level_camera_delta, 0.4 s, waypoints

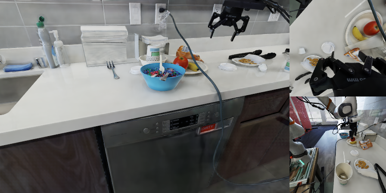R 360 97 706, -4 97 22, -95 -11 31, 88. Camera 248, 0 50 87, 100 0 0

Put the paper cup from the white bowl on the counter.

R379443442536447496501
